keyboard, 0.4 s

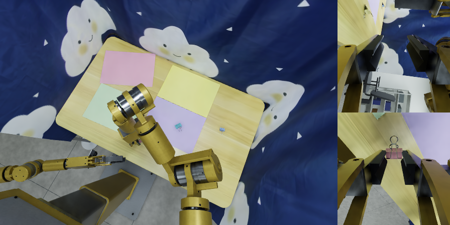R -121 795 64, 3 99 -12, 84 4 54, 22. L -209 797 -18, 100 0 9, -2 -99 15, 36. Camera 893, 1 97 24, 100 -1 0

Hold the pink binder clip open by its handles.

R> a16 f1 s41 k3 q32 j2 x5 L> x1
